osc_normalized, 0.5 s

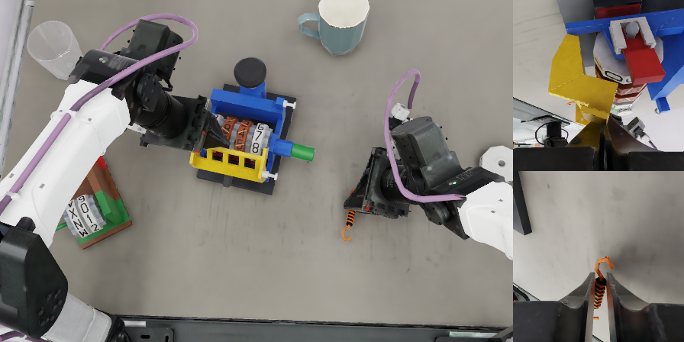R 242 -86 26, 28 51 -81, -8 -83 -55, 13. L 307 129 130, 6 -29 -96, 96 -23 13, 0. Camera 14 6 891, 31 8 -95, 3 -100 -7

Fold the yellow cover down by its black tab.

[0.009, 0.005, 0.096, 0.003, -0.004, 0.002, 0.42, -0.325, 0.082, -0.164, 0.003, 0.008, 0.005, 1.00]
